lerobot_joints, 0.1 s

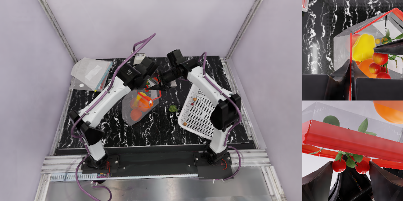R joints 29 108 105 -55 -48 111, 319 40 284, -4 82 -57, -94 -23 -26, 54. L joints -47 100 116 -77 -35 -36, 317 93 290, 69 11 -71, 4 -99 -12, 1. Camera -176 37 954, 51 -2 -86, -3 -100 0
{"right_j1.pos": 28.7, "right_j2.pos": 107.6, "right_j3.pos": 104.6, "right_j4.pos": -55.2, "right_j5.pos": -47.7, "right_j6.pos": 111.5, "right_grip.pos": 61, "left_j1.pos": -46.7, "left_j2.pos": 100.2, "left_j3.pos": 115.9, "left_j4.pos": -76.5, "left_j5.pos": -35.4, "left_j6.pos": -36.4, "left_grip.pos": 2}

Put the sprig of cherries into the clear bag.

{"right_j1.pos": 30.5, "right_j2.pos": 108.8, "right_j3.pos": 101.3, "right_j4.pos": -51.0, "right_j5.pos": -44.2, "right_j6.pos": 112.3, "right_grip.pos": 14, "left_j1.pos": -46.7, "left_j2.pos": 100.2, "left_j3.pos": 115.9, "left_j4.pos": -76.5, "left_j5.pos": -35.4, "left_j6.pos": -36.4, "left_grip.pos": 0}
